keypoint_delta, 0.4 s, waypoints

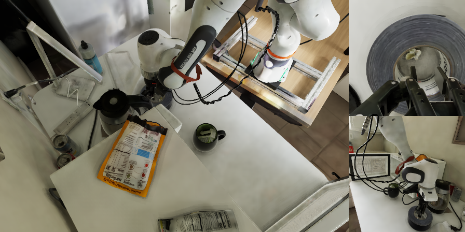R -85 872 550, -1 100 -1, -59 -2 -80, 32. Camera 922, 0 89 45, 100 0 0

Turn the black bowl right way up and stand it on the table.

R506458520547499516460500489
